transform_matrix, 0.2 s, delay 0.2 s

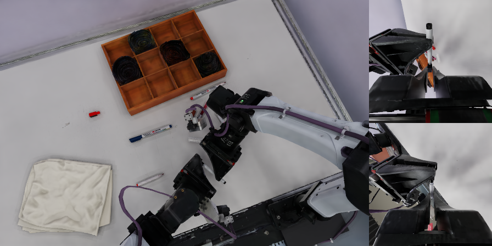R 166 -97 85, -37 61 -70, 35 -61 -71, 8. L 217 -54 83, 44 -73 -52, -26 45 -85, 12. Camera 152 4 755, 26 -9 -96, -34 -94 0
right matrix: 0.858 0.353 -0.373 0.166 0.514 -0.606 0.607 -0.097 -0.012 -0.713 -0.701 0.085; gripper: 0.008
left matrix: -0.861 -0.262 0.436 0.217 -0.508 0.452 -0.733 -0.054 -0.005 -0.853 -0.522 0.083; gripper: 0.012

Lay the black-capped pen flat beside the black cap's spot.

right matrix: 0.861 0.369 -0.351 0.170 0.509 -0.601 0.616 -0.095 0.016 -0.709 -0.705 0.084; gripper: 0.000
left matrix: -0.866 -0.259 0.427 0.209 -0.500 0.454 -0.738 -0.061 -0.003 -0.852 -0.523 0.084; gripper: 0.000
